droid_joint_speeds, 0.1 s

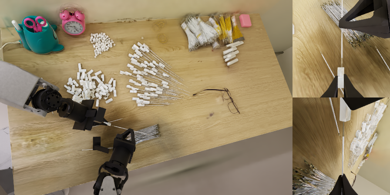R joints -22 -57 65 103 48 -19 9, 551 -194 42, 79 34 -50, 34 43 84, 1. L joints 30 32 -71 -96 42 25 -6, 502 -109 32, 46 -67 -58, -82 -57 0, 8. Camera 407 -173 776, 35 5 -94, 72 -65 24

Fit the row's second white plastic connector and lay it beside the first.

[0.02, 0.02, 0.02, 0.03, 0.03, -0.06, 0.01, 1.00, 0.00, 0.00, 0.00, 0.00, 0.00, 0.00, 0.00, 1.00]
